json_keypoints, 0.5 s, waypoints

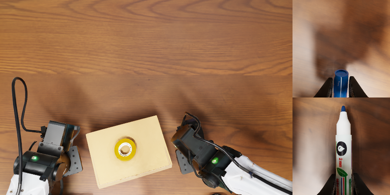R 173 -110 18, 31 10 -95, 29 -96 0, 15. L 141 229 33, 18 2 -98, 25 -97 3, 15. Camera 24 36 908, 33 -3 -94, 0 -100 3
{"right": {"points": [135.9, -122.1, 131.7, 168.0, -93.5, 18.3, 178.4, -127.3, 18.3]}, "left": {"points": [119.0, 227.5, 151.1, 145.3, 212.1, 33.7, 136.5, 246.4, 32.5]}}

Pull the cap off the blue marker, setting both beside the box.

{"right": {"points": [136.5, -122.2, 131.0, 171.6, -102.0, 17.6, 177.4, -121.1, 17.8]}, "left": {"points": [116.4, 227.3, 138.3, 141.3, 224.3, 20.5, 135.8, 243.5, 20.6]}}
